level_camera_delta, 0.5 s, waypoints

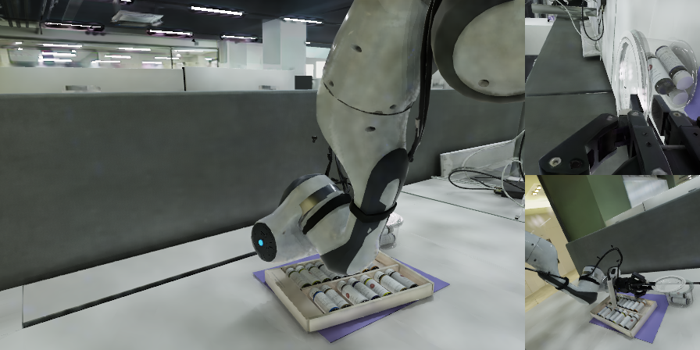R 232 309 794, 70 18 69, -12 98 -13, 12. Camera 393, 0 23 97, 100 2 0

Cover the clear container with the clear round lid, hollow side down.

R503479496500500500488
